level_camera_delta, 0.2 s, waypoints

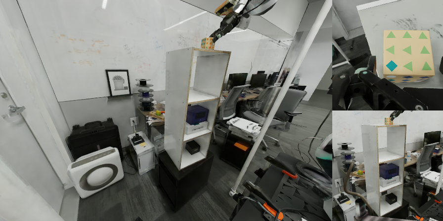R 245 -120 718, -71 69 -12, -14 2 99, 88. Camera 215, 1 40 92, 100 -3 0

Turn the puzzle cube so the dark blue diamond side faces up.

R495505495503499499501
